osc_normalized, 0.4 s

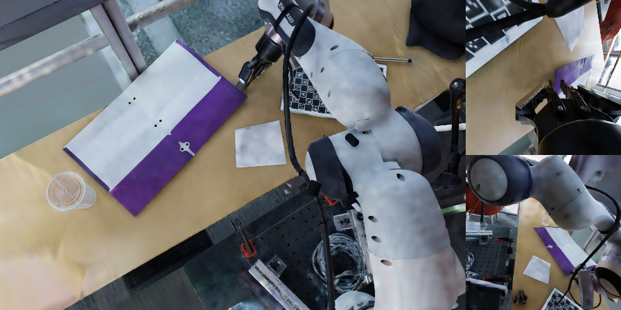R 686 -66 29, -15 68 -72, -22 69 69, 24. Camera 298 184 989, 22 -12 -97, -48 -88 0

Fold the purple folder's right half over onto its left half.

[-0.034, 0.054, 0.011, 0.017, -0.015, -0.007, 0.44]
